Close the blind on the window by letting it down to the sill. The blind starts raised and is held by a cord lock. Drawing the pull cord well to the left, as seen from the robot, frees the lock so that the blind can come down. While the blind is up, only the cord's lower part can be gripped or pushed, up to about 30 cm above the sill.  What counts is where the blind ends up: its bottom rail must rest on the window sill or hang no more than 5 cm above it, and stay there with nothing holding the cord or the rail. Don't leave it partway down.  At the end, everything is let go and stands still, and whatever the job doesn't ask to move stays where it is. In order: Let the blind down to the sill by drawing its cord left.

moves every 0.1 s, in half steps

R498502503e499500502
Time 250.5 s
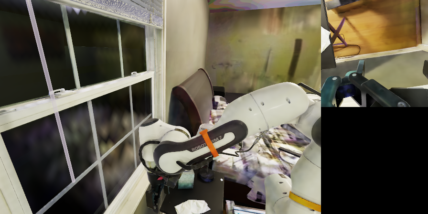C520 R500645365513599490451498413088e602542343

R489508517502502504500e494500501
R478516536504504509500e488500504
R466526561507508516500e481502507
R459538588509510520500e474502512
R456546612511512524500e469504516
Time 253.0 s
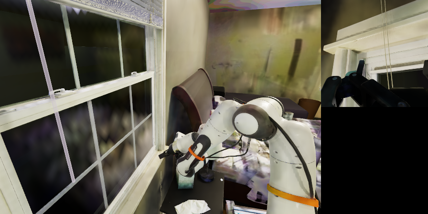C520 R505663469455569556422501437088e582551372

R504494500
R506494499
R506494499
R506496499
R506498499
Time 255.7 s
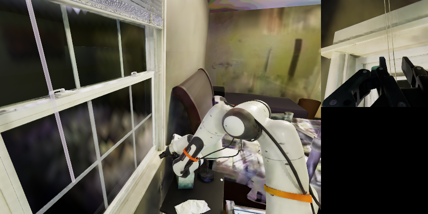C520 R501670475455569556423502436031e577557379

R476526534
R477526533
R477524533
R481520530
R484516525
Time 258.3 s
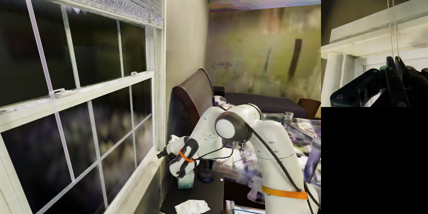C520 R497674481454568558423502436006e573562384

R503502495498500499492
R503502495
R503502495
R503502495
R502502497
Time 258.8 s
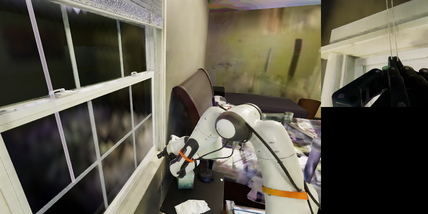C520 R498674480454568557423502436003e573562384

hold
hold
hold
R501502479497500501497
R503502462
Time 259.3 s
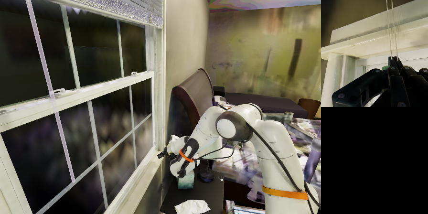C520 R498674479455568557423502436004e573561383

R499502433495500504497
R494500409493498507497
R493500418495500508497
R489498413496498510497
R483496411495498511497
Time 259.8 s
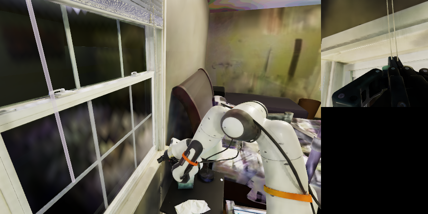C520 R497674466452570553425499434003e575557378

R477496405495498511497
R481496422496500510497
R478494422496500510497
R473494419494500510497
R468492411494498510497
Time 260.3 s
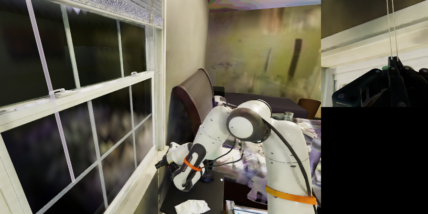C520 R493673453448570550427494432003e576555373

R475494427495498511497
R474490425495498511497
R472490421494498510497
R466486412494498510497
R470488427495498508497
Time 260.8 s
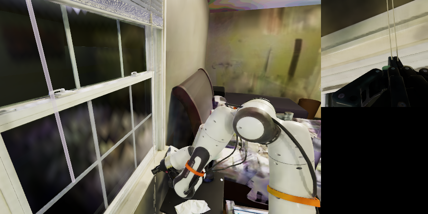C520 R487670437443570544430488429003e577552368

R470486424494498510497
R471484422494498510497
R469482414492496509497
R475488427493498507497
R480456435494498510497
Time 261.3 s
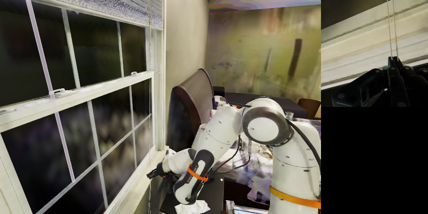C520 R481665424438568539434482427003e580549361

R482424442497500512497
R493388470501502513497
R504362490505504515497
R515348510508506514497
R522346521508506514497
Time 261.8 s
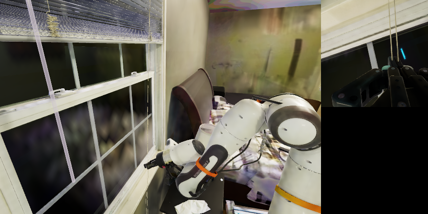C520 R479646421433562541435480426003e589544352

R525348528509508513497
R526352530509508513497
R520352529508508514497
R512352526508506514497
R505350527505506515497
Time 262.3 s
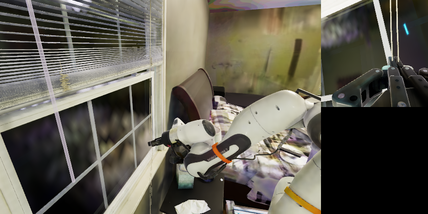C520 R485613428431552550434481428004e608542338

R499348528505504515497
R496348528507504516497
R495348530507504516497
R494350532508506514497
R493348533508504514497
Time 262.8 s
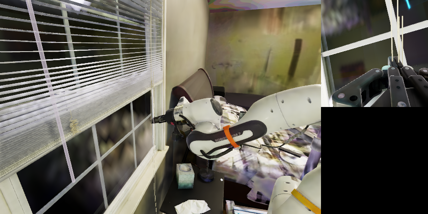C520 R487586433428543555433479429003e619543334

R492348535510504514497
R493346538510504514497
R492346540510504514497
R490346539510504514497
R489344540510504514497
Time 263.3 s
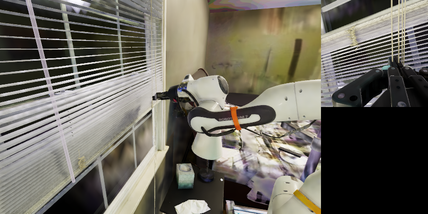C520 R490554440428531561432479430004e623544332

R486344541510504514497
R485344543510504514497
R484344544510504514497
R481344549510504514497
R477344552510504514497
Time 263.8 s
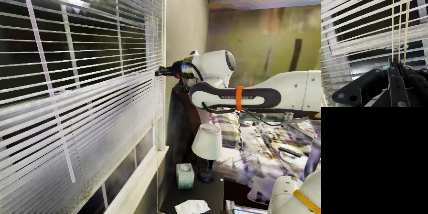C520 R494527445428522566430479431004e623543332

R472344556510502514497
R469342556510502514497
R466340557512502515497
R466338557512502515497
R465338556511502516497
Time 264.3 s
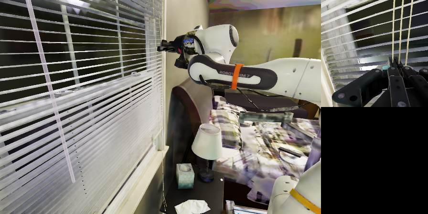C520 R497495452430510571429479433004e616542339

R465336556511502516497
R464334558511502516497
R464330558513504517497
R463346555513502517497
R464364550511502516497
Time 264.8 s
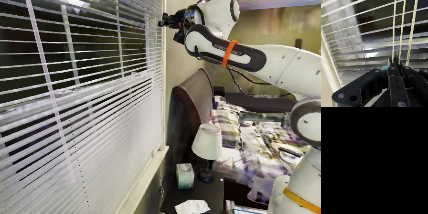C520 R498468459432501573429478433004e604542348

R463408540509500513497
R463442529505500510497
R466468521505500508497
R469482516501498506497
R473490513500498504497
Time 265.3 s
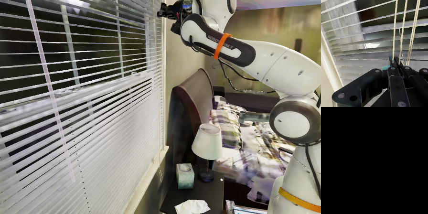C520 R496459462433497574428479433004e596543354

R472494511
R475498510
R479502508
R485506505
R490506501
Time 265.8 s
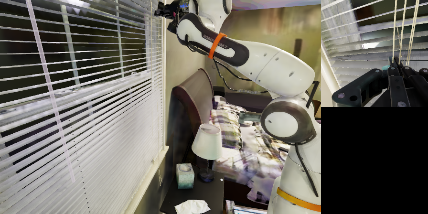C520 R493458464432495573429477433004e593544357

R497504498
R500502496
R502502497
R502502497
R502502497
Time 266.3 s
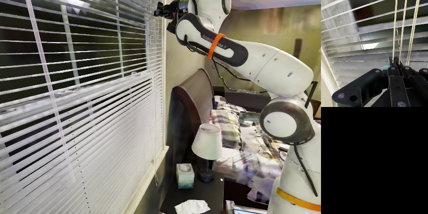C520 R493458464432495573429477433004e592544357

R502502497
R502502497
R502504497
R502504497
R502504497
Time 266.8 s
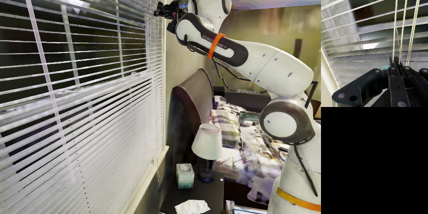C520 R493458464432495573429477433004e592544357

R504504498
R504504498
R503504499
R501504498
R501504498
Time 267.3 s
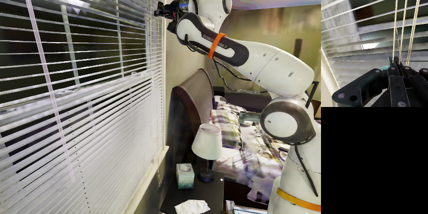C520 R493458464432496573429477433004e593544357

hold
hold
hold
R504502509503502499514
R505504518505504496510
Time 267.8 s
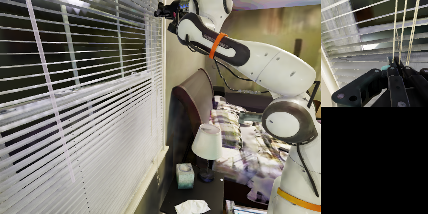C520 R493460464432497573429477433010e593544356

R511504528510506492517
R516494534513506491508
R520486536515508491515
R521482537516508493509
R519482538516508493515
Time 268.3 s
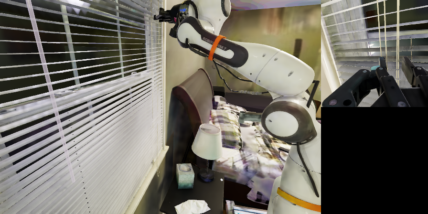C520 R495463469434499575426486434033e594544357

R518480540516508493509
R523480531516508493517
R527478524518506495511
R542476493517506496527
R555476469514504500519
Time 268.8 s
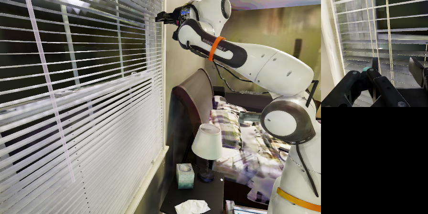C520 R499464472436499577423494436057e595544356

R558478456512504500518
R556480445511502502527
R546482442508500503518
R538484448507500504517
R532484456506502506508
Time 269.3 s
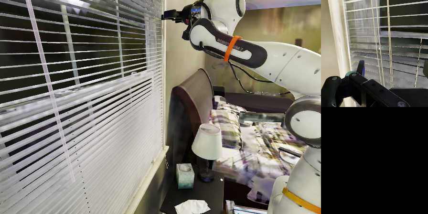C520 R507464465436500577423497436088e604542349

R527482465507502507500
R522480473507502507500
R520476480507504507500
R518474483507504507500
R518472483509504508500
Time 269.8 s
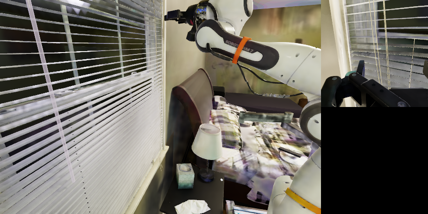C520 R511466460436500576424497436088e610541344

R520470484509504508500
R518470490509506508500
R515468495507506507500
R511468498507506507500
R507466500507504507500
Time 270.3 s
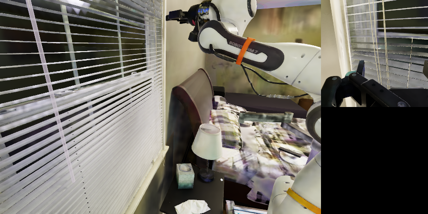C520 R512466458436500576424497436088e612542343

R506468502507504507500
R508466503507504507500
R506470502507504507500
R503476502506504506500
R500482504
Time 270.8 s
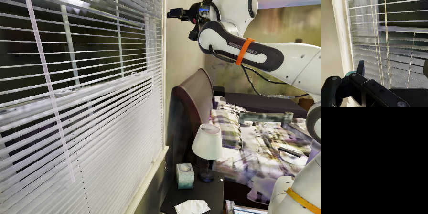C520 R514464457437496577423497437088e612542342

R497488505
R496492507
R496494507
R497498505
R498498503
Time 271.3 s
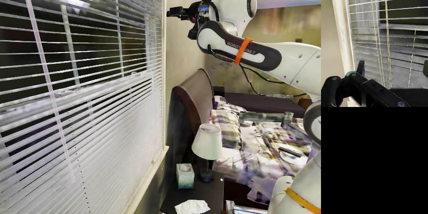C520 R513462458437495578422496437088e611541343

hold
hold
hold
hold
hold
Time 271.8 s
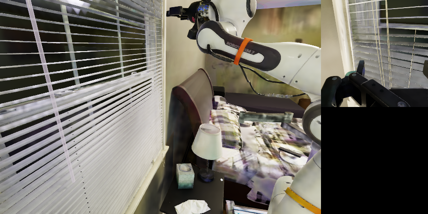C520 R513462458437495578422496437088e611541343

hold
hold
hold
hold
hold
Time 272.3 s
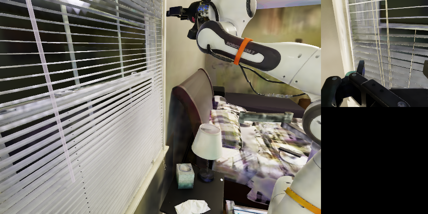C520 R513462458437495578422496437088e611541343

hold
hold
hold
hold
hold
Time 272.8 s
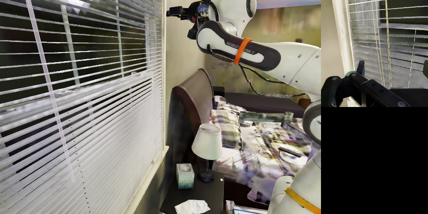C520 R513462458437495578422496437088e611541343

hold
hold
hold
hold
hold
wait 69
done
